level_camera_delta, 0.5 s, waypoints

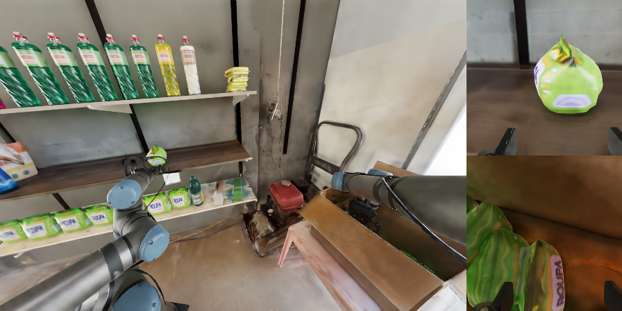R 535 652 414, -33 91 -24, -60 0 80, 87. L -447 323 577, -34 21 92, 94 0 34, 87. Camera 761, -3 43 90, 100 7 0

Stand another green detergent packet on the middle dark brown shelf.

R499557499500500500501 L500500500500500500501
